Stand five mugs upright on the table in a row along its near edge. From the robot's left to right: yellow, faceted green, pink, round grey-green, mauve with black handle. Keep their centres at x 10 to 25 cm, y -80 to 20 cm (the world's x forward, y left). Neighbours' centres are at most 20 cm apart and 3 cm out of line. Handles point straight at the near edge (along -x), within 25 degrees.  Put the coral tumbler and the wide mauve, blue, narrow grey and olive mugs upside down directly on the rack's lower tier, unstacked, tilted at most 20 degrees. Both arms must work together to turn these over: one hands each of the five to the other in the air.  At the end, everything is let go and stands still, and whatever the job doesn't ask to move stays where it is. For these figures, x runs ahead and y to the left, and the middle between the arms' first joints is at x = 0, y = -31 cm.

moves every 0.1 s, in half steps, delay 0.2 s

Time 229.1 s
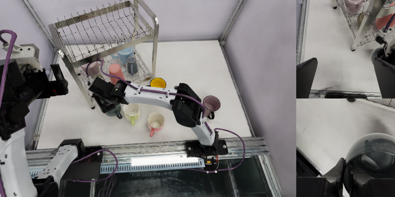C562 R441689333444580522566527570007 L412625334490555583599502511090

R558264500532492566494
R587276520534500562494
R623340543529508544494
R650402562526516526494
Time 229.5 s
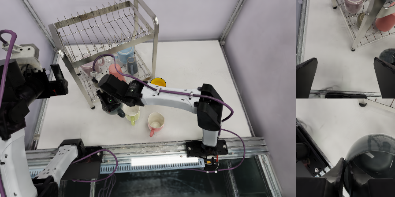C562 R448670329428565524556534575007 L412625334490555583599502511090

R666464570519522509494
R668500564514524499494
R665524551509526493494
R663536543505526486494
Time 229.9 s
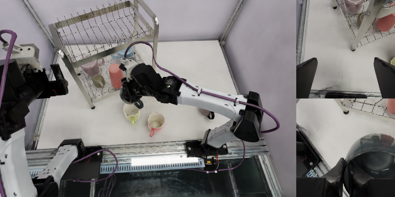C562 R472658337425555537560534572007 L412625334490555583599502511090

R662556529499526482494
R661572519493526479494
R656590503482526477494
R653600490474528476494
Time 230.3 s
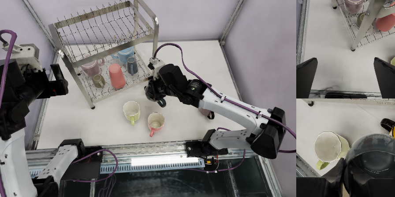C562 R498667345437560549574529560007 L412625334490555583599502511090

R630598481469526482494
R610596473467524488494
R574576479474516494494
R547560487484510499494
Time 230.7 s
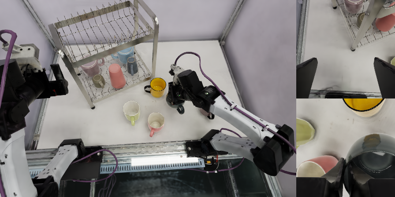C562 R522682345454573550587527541007 L412625334490555583599502511090

R521538493494504500494
R508524499
R500508502504498502494
R498498506
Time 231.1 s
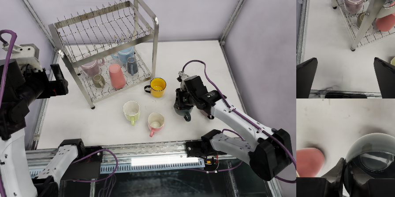C562 R531694342461580545591528530007 L412625334490555583599502511090

R498494506
R498494504
R500492506
R498492506
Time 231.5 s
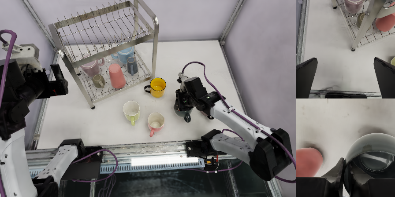C562 R531695342460580545591528530007 L412625334490555583599502511090

R497494508
R495496510506498502494
R495506510506498502494
R497514508506498502494
R500520504
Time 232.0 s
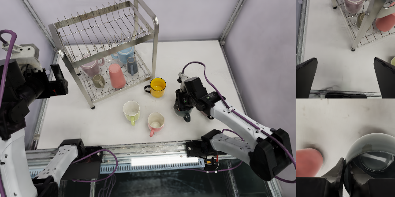C562 R531695342460580545591528530007 L412625334490555583599502511090

R500520504502498500494
R500512504
R500508504500498500494
R500504502500498500533
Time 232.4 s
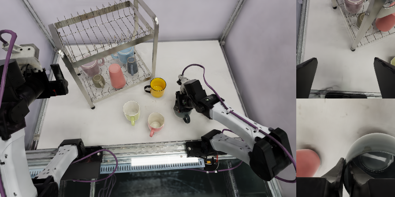C562 R531699342460580545591528530007 L412625334490555583599502511090

R500504502500498500533
R502498498498498498528
R507496490494498496500
R511478487492498493500
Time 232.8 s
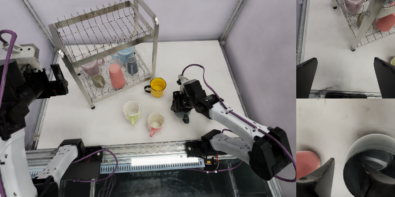C562 R530699343459579546591529531038 L412625334490555583599502511090

R511460485490498493500
R507438486493500491500
R503430482493502491500
R496442468489500481500
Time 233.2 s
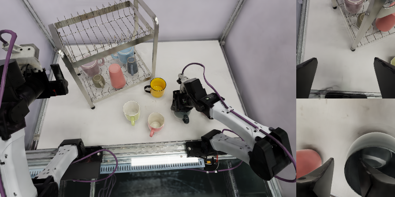C562 R530695343460579546591529530038 L412625334490555583599502511090

R491456453484500473500
R484468439481502461500
R483476431477506450500
R475478422482508445500
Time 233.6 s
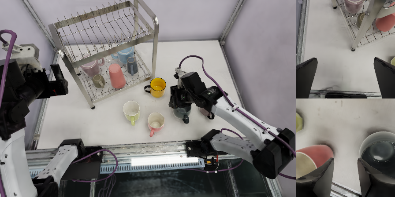C562 R525684340460581544590525535038 L412625334490555583599502511090

R469476420486510443500
R475480426491510451500
R482486437497510458500
R503494460500510470500
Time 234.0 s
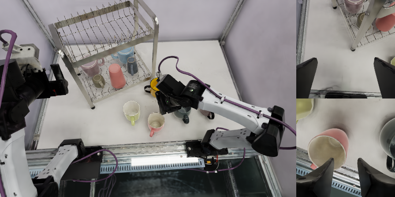C562 R513679328474590535591511540038 L412625334490555583599502511090

R512498477500508478500
R523498492501506484500
R524498500501506486500
R524496502503504486500
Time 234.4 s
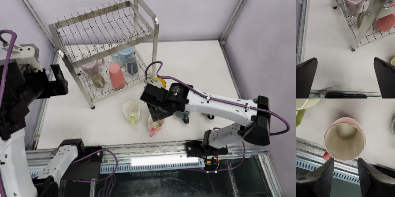C562 R507678321482592534592504540038 L412625334490555583599502511090

R524496502503504486500
R524496502503504486500
R524498502503504486500
R522498500503502488500
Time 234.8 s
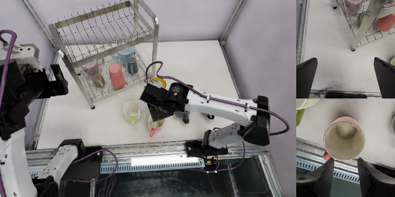C562 R508678321483593534592503539038 L412625334490555583599502511090

R518502499501502490500
R512502499500500494500
R506500500
hold
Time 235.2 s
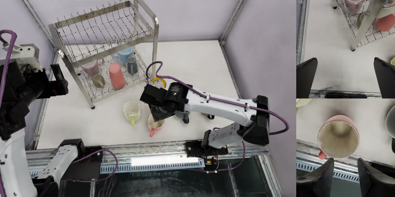C562 R510677321487593535592498538038 L412625334490555583599502511090

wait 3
R498504506
R497510512500496504500
R503524520500496506500
R508538529502496506500
R514558527
